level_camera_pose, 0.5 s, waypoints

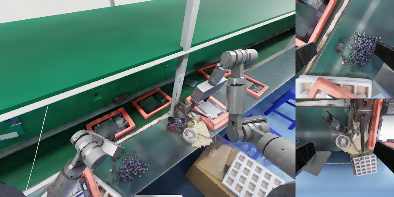R 284 575 517, -8 99 12, 84 0 54, 96. L -173 709 330, 17 93 33, 89 0 -46, 96. Base. Camera 899, 0 72 69, 100 -1 0
R571644379492599512584500554096 L457677333517593533589500454096 B500500500

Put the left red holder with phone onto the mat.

R571653379492599512584500554096 L457686333517593533589500454095
